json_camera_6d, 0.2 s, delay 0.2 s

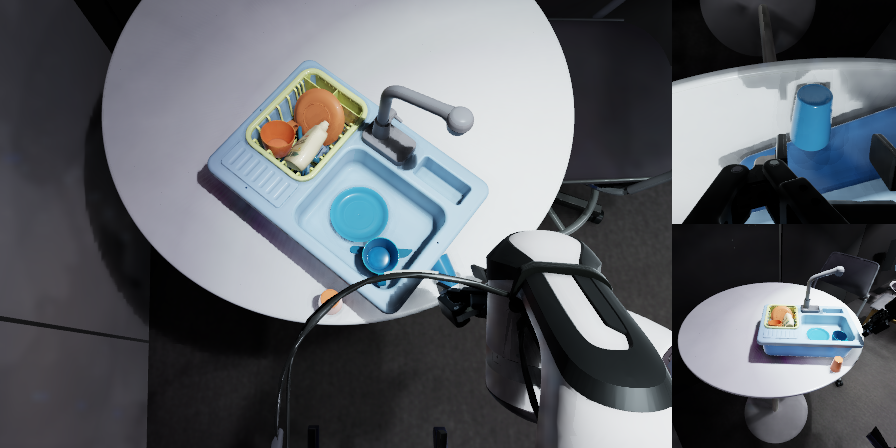R 193 88 757, -32 -15 93, -88 40 -24, 62. Camera 821, 0 -29 -96
{"arm": {"position": [0.193, 0.088, 0.757], "rotation": [0.335, 0.906, 0.261, -0.885, 0.397, -0.244], "gripper": 0.062}}

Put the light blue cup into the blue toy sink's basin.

{"arm": {"position": [0.182, 0.087, 0.808], "rotation": [0.303, 0.923, 0.237, -0.908, 0.355, -0.221], "gripper": 0.062}}
